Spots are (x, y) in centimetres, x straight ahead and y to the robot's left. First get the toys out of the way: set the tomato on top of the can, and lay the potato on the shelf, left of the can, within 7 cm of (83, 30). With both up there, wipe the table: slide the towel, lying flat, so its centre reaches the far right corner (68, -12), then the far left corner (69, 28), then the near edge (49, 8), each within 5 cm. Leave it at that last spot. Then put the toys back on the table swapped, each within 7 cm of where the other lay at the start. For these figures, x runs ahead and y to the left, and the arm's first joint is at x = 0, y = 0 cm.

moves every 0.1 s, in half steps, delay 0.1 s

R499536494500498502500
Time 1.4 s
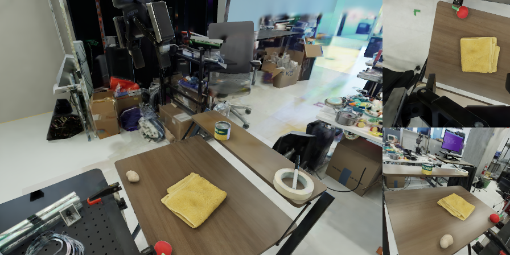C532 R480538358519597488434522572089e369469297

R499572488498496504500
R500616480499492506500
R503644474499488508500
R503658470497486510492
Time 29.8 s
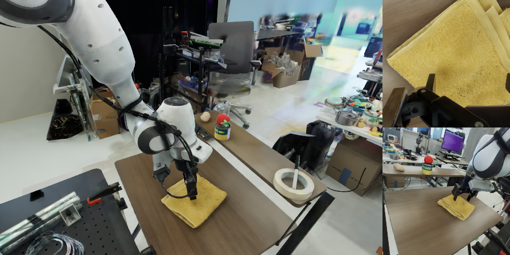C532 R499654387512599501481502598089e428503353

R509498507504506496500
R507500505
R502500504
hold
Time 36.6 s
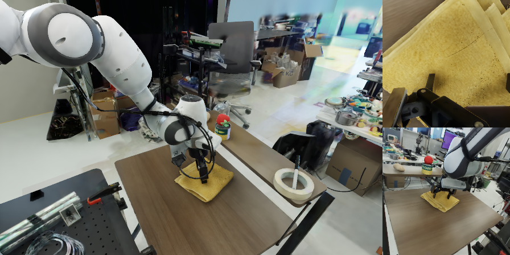C532 R508663419512599502481500598089e430523364

R450500616500508496500
R452502616500508496500
R452502616500508496500
R454502615500508496500
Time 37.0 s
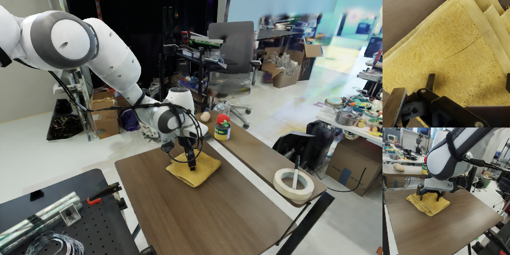C532 R497663437511599502482500598089e424527370

R464502602500508496500
R475502587500508496500
R493502553500508496500
R509502527502508496500
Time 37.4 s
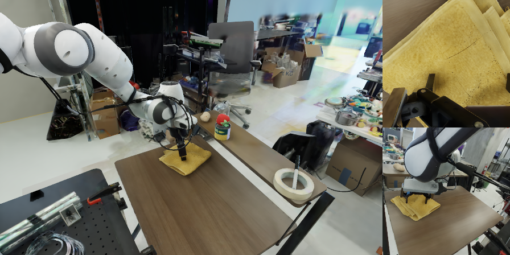C532 R489663451511599501482501598089e420532374

R517502510502508496500
R518500502502508496500
R514500501500506498500
R512500501500506498500
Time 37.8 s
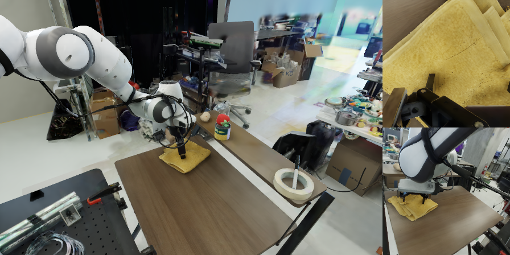C532 R490663452512599502482501598089e419534375

R510500501
R508500501
R504500500
hold
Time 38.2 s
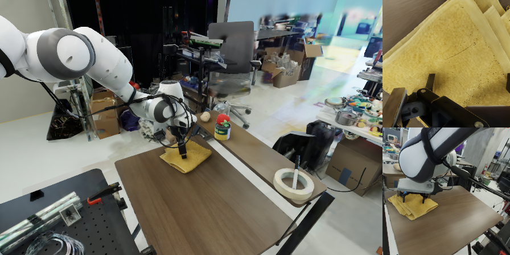C532 R491663452513599501485501599089e419535375

hold
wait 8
R490498465
R481498432
R470496390
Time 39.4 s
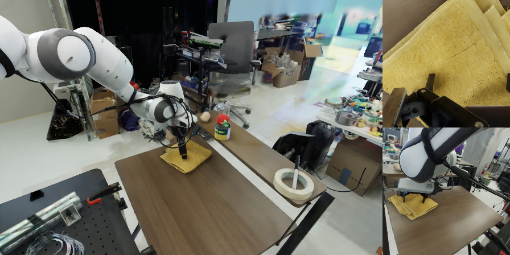C532 R491664451513599501485501599089e419533374

R459496358
R447494337
R437492326
R429490324
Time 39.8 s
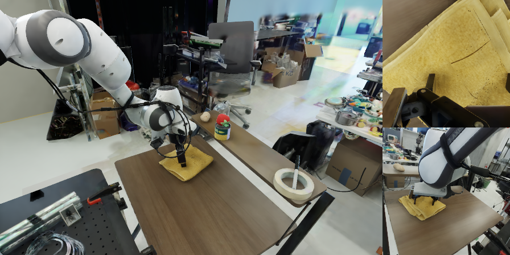C532 R490664434515599501487501599089e419523371

R427490325
R425488325
R428488327
R430488328
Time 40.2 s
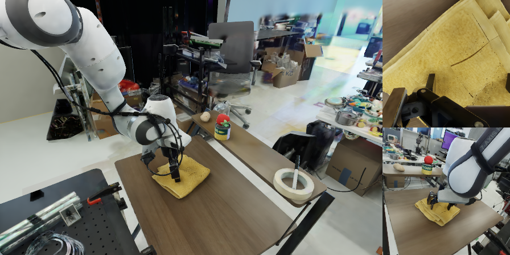C532 R484664412514599501487501599089e421513365

R432486330
R440486351
R446484371
R459484412
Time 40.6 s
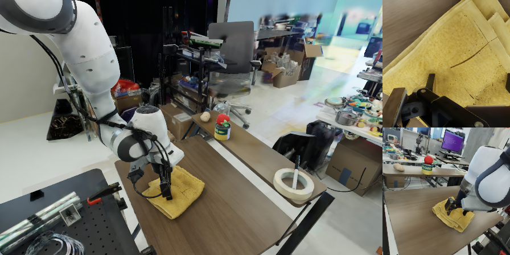C532 R478665391513599500487501599089e423506359

R470484447
R479484472
R484484484504496498500
R489484487504496498500
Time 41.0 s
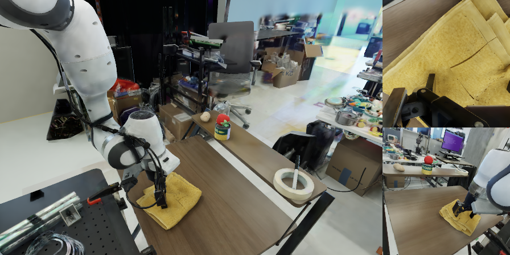C532 R475665386512599500487502599089e424504357

R491484487504496498500
R493486489
R497486492
R502488498
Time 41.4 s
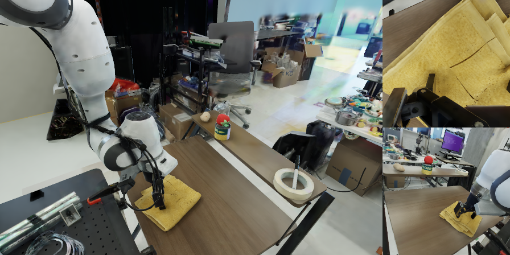C532 R473664384512599501485501599089e424502356

R504492502
R504494504
R504498504
R502500504
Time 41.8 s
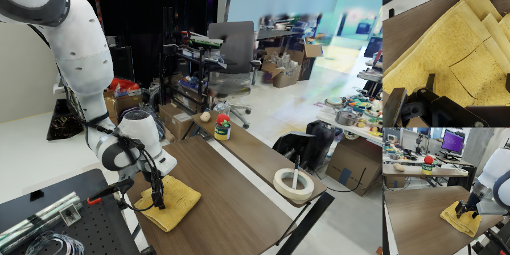C532 R474662384513599502485500599089e424501355

hold
hold
hold
hold
